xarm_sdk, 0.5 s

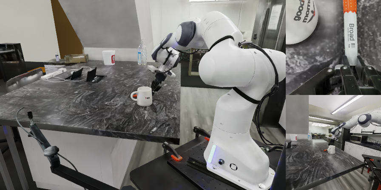R 707 -245 23, 16 44 -88, 93 -38 -2, 17. Camera -264 569 524, 74 -56 -38, -60 -80 0
arm.set_servo_cartesian([707.1, -244.9, 23.5, -178.8, -28.0, 67.2])
arm.set_gripper_position(167)

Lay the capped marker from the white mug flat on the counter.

arm.set_servo_cartesian([710.2, -249.1, 18.6, -180.0, -29.0, 67.8])
arm.set_gripper_position(0)
